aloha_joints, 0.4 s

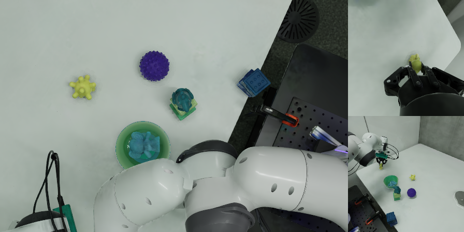R joints 13 82 41 -54 -32 110 1, 550 437 56, -32 4 -95, -64 73 24, 31. Camera 415 59 1363, 1 -4 -100, -92 -40 0
[0.233, 1.423, 0.708, -0.935, -0.556, 1.919, 0.021, 0.36]

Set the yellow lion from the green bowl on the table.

[0.225, 1.408, 0.711, -0.963, -0.555, 1.932, 0.036, 0.68]
